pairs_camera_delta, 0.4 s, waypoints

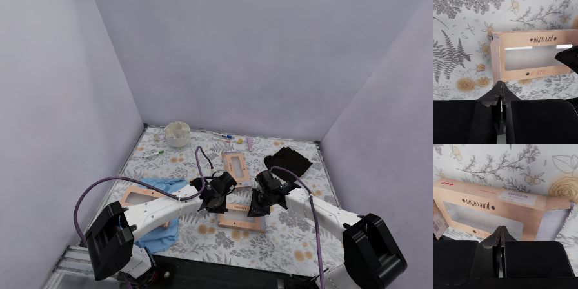R 144 301 751, -38 48 79, 91 35 23, 0. L 14 267 708, 19 37 91, 98 -2 -20, 0. Camera 805, 3 -66 -75

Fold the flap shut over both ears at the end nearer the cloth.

R: position x=+8 y=+11 z=+4 rotation rx=-1.6 ry=+1.7 rz=-1.7 | L: position x=+32 y=+15 z=+35 rotation rx=+1.0 ry=+1.2 rz=-0.5
